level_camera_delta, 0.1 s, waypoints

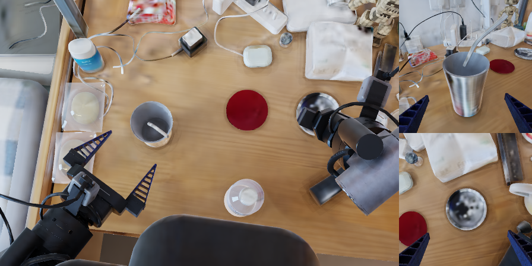R 248 1017 187, 0 89 45, 91 18 -36, 103. L -126 1021 135, 59 17 79, 80 0 -60, 102. Camera 1119, 0 99 16, 100 0 0

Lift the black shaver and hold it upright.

R516466472489510496501 L500499499500500500501
